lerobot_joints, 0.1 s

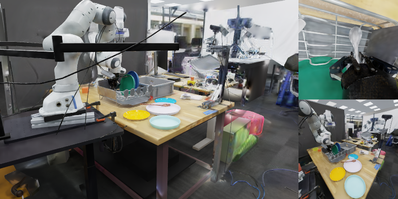R joints 22 43 19 -115 -1 162 18, 447 432 74, -4 23 -97, -30 92 23, 29. Camera -220 -1120 476, 53 80 -28, 83 -56 0
{"j1.pos": 22.0, "j2.pos": 42.6, "j3.pos": 19.1, "j4.pos": -114.9, "j5.pos": -1.1, "j6.pos": 162.2, "j7.pos": 18.4, "grip.pos": 32}

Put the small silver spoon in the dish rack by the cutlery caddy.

{"j1.pos": 21.4, "j2.pos": 42.7, "j3.pos": 19.5, "j4.pos": -115.0, "j5.pos": -1.0, "j6.pos": 162.2, "j7.pos": 17.9, "grip.pos": 32}
